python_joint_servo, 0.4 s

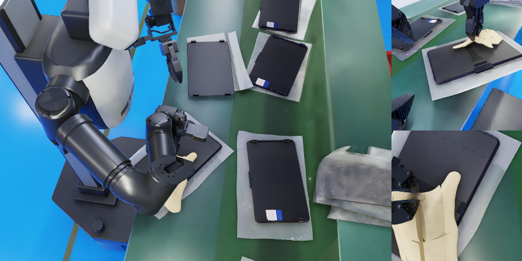R joints 94 -146 -57 -135 -154 -26 -68, 237 -60 79, 2 -1 -100, -14 -99 1, 9. L joints 18 128 -48 -151 -35 16 21, 210 208 172, 35 -61 -71, -35 61 -71, 80. Camera 404 -660 1242, -7 52 -85, 99 14 0
right.servo_j([1.640, -2.548, -1.001, -2.352, -2.692, -0.450, -1.183])
right.gripper.move(0.009)
left.servo_j([0.311, 2.231, -0.843, -2.643, -0.603, 0.279, 0.362])
left.gripper.move(0.080)

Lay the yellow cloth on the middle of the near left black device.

right.servo_j([1.669, -2.623, -1.023, -2.300, -2.706, -0.467, -1.188])
right.gripper.move(0.000)
